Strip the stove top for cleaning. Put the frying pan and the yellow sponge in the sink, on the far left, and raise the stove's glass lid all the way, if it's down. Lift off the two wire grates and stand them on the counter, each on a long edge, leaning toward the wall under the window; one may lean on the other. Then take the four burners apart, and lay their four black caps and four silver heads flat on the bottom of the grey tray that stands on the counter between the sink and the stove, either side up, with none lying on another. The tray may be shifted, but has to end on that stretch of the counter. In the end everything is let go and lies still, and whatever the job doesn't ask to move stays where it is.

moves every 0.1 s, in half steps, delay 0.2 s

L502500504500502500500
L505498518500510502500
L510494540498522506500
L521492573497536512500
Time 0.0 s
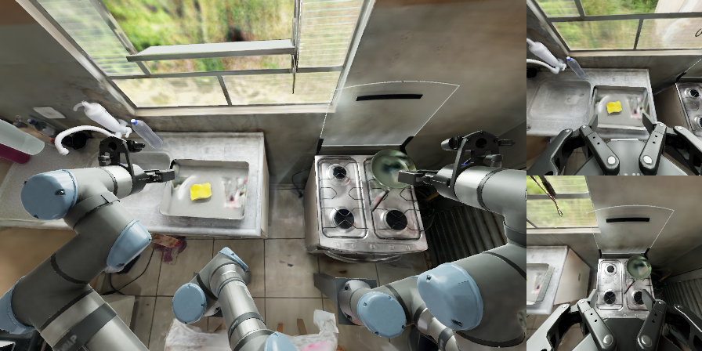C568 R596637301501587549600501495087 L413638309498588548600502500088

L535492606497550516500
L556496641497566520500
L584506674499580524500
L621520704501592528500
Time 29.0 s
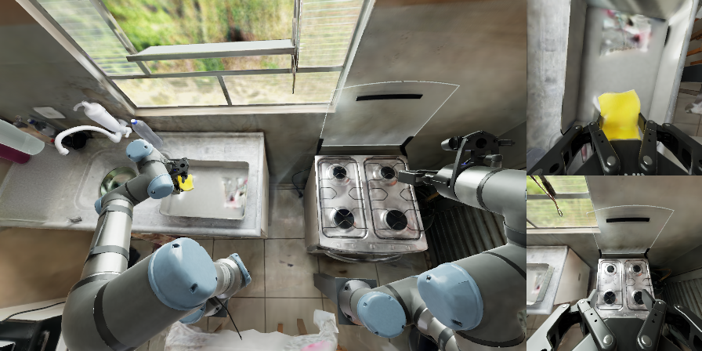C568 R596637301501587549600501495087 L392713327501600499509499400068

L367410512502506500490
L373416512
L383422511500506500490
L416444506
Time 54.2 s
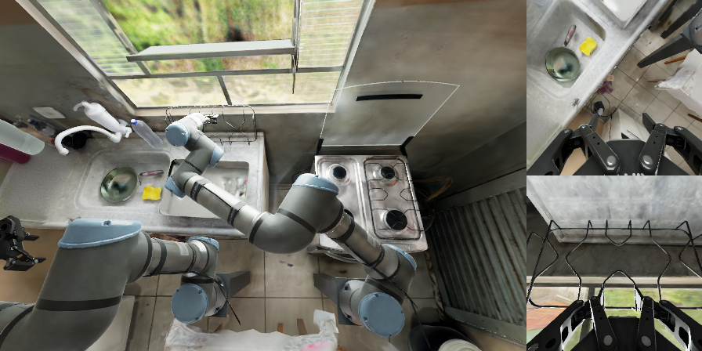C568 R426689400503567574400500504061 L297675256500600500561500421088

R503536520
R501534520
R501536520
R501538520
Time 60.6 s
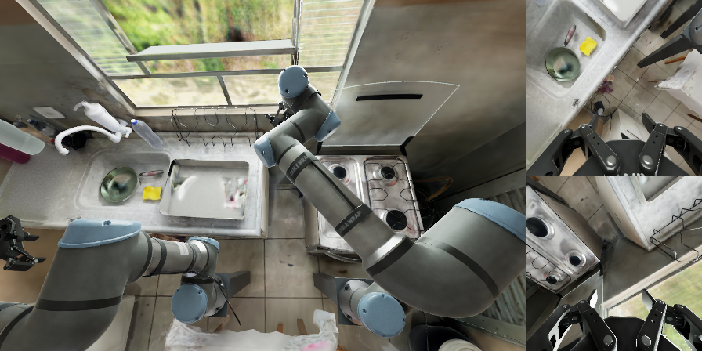C568 R528673375513595530423490564087 L297675256500600500561500421088

R686602506477526511500
R743630491471534517500
R689600486477526513500
R744626467473534519500
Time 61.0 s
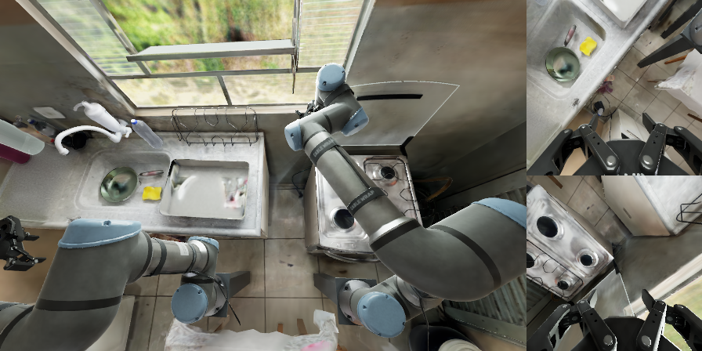C568 R554687377512598518432495574087 L297675256500600500561500421088

R688598468479528515500
R739622444475536523500
R682596452481528519500
R728618422479538527500
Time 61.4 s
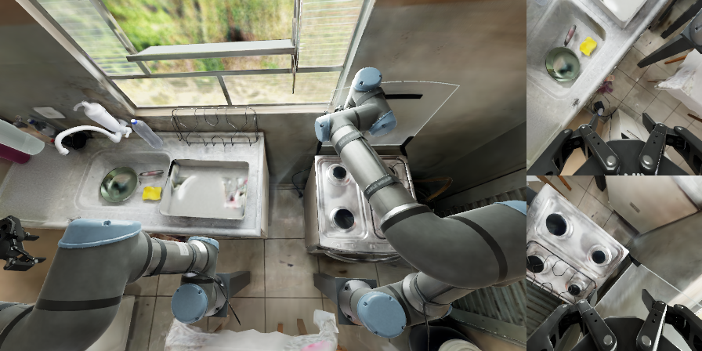C568 R580700375507600506443499582087 L297675256500600500561500421088

R673590436483530521500
R712610403483538527500
R738622374483544533500
R695602391487536527500
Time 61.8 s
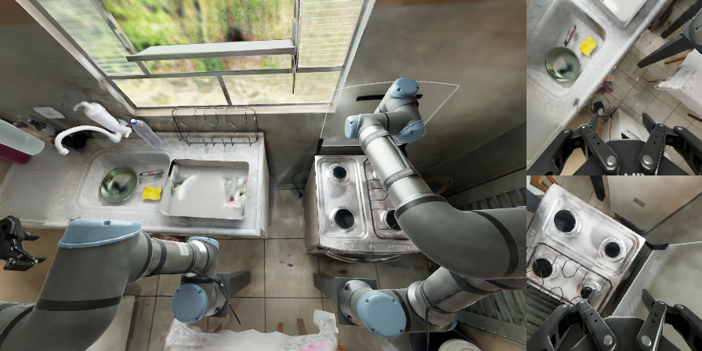C568 R605712368498600498455501589087 L297675256500600500561500421088

R708610367487542533500
R703610349490546536500
R658586375493536530500
R656586361495540532500
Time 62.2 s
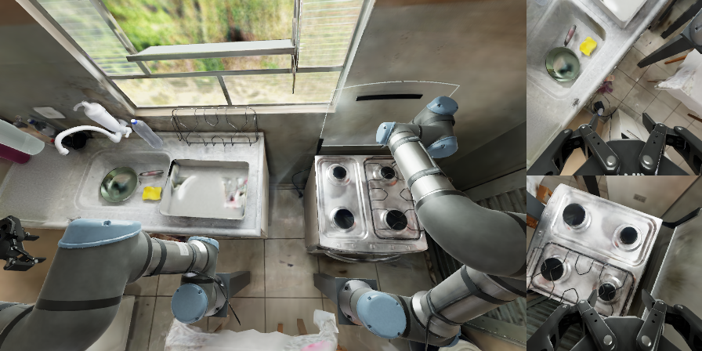C568 R631725354484599493470502595087 L297675256500600500561500421088

R644582356497540532500
R639580350499540532500
R625574355501540530500
R602562374501534524500
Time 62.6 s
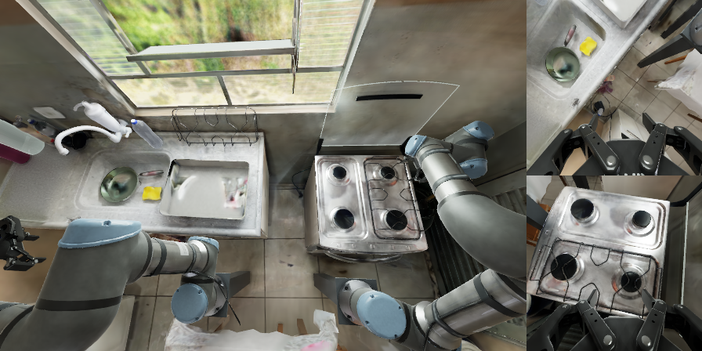C568 R651735338470595495486501599087 L297675256500600500561500421088

R572546405501526518500
R545532436501516512500
R524520463500510508500
R511512478500504504500
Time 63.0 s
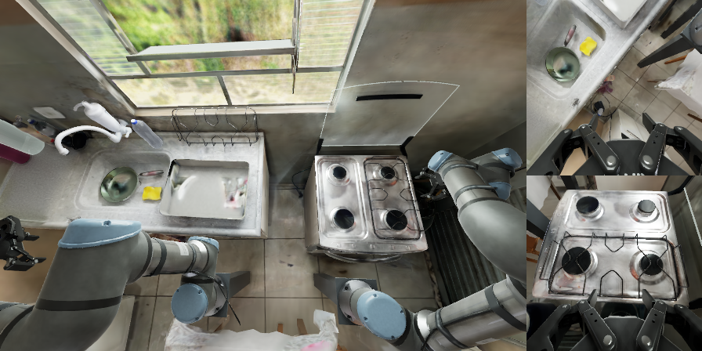C568 R664743323460592500501500600087 L297675256500600500561500421088

R505508488
R500506494
R498504496
R498504498
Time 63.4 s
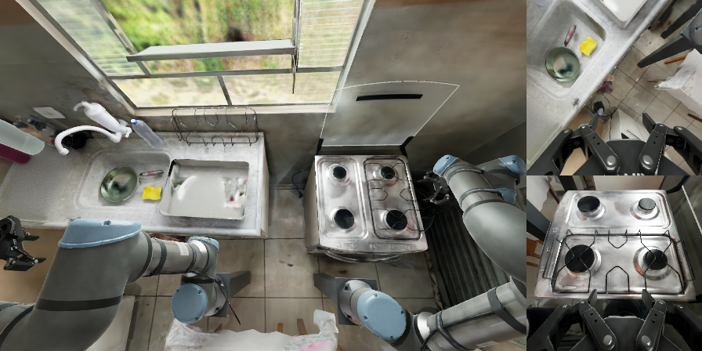C568 R666744319458591501503500600087 L297675256500600500561500421088

hold
hold
hold
hold
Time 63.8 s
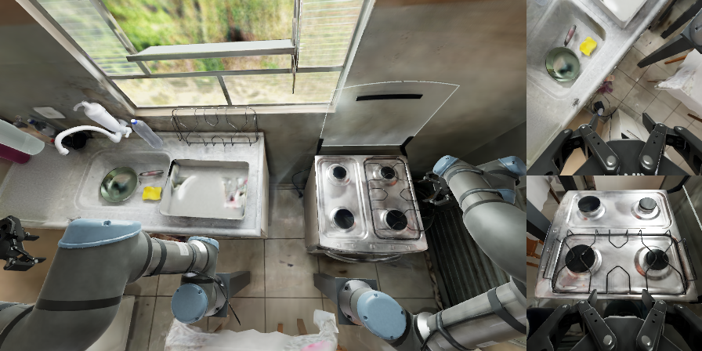C568 R666745319458591501503500600087 L297675256500600500561500421088

hold
R496510500
R490520502
R488526501
R484532501
R482536501
R482536501
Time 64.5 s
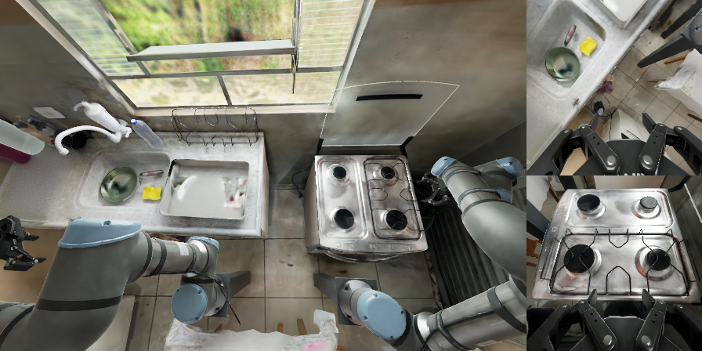C568 R665747319458591501503500600087 L297675256500600500561500421088

R482538501500502500500
R482540501
R482536501
R482538501
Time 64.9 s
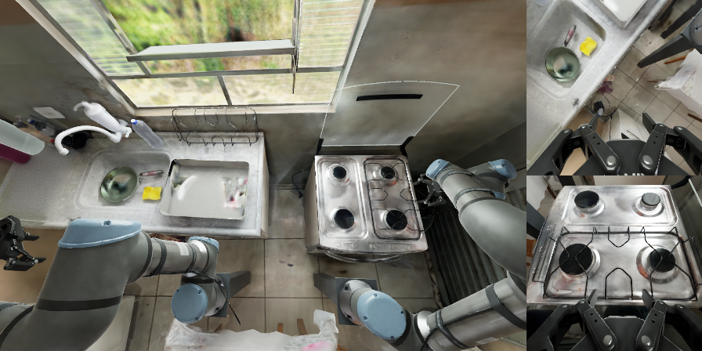C568 R663751319458591501503500600087 L297675256500600500561500421088

R480540501
R484534499
R488526499
R492516500
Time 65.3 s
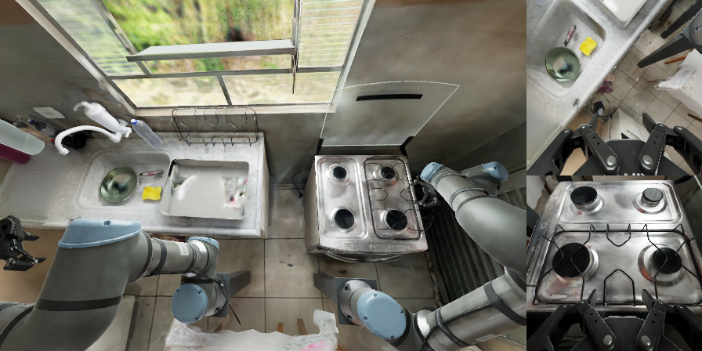C568 R661756319458591502504500600087 L297675256500600500561500421088

R496508500502502500460
R498504500502502500460
R498502500500500500460
hold
